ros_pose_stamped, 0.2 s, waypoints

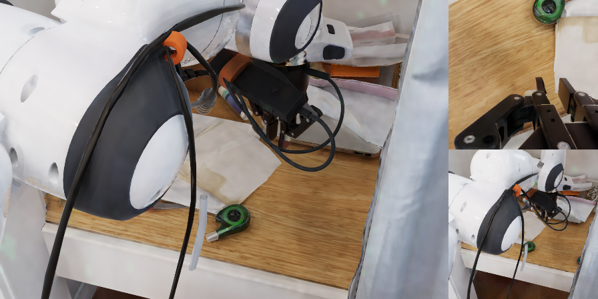R 713 36 141, -2 0 -100, 15 99 0, 22. Camera 52 -303 860, 59 39 -71, 55 -84 -1
pose: {position: {x: 0.7126, y: 0.0358, z: 0.1410}, orientation: {x: -0.075, y: -0.997, z: -0.001, w: 0.012}}
gripper: {position: 0.0222}

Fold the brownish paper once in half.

pose: {position: {x: 0.7363, y: 0.0529, z: 0.1034}, orientation: {x: -0.086, y: -0.996, z: -0.002, w: -0.002}}
gripper: {position: 0.0219}
